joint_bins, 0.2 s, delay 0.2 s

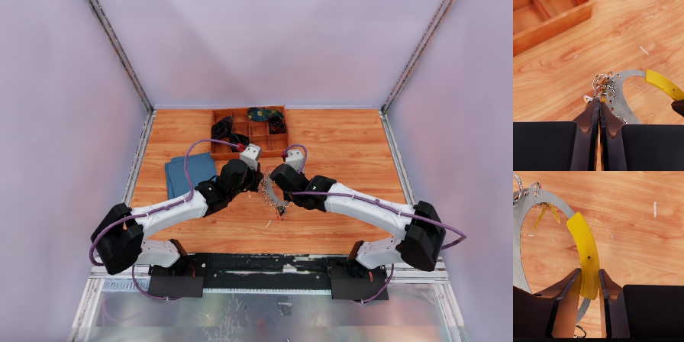R joints 56 79 58 -37 32 35, 236 -81 141, 69 9 -72, 18 -98 5, 18. L joints -48 75 42 9 -11 -16, 279 21 164, 73 -55 -41, -52 -83 18, 2. Camera -167 19 944, 51 2 -86, 1 -100 -1

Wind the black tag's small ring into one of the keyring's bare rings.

126 128 129 127 123 129 0 129 128 119 146 131 135 0
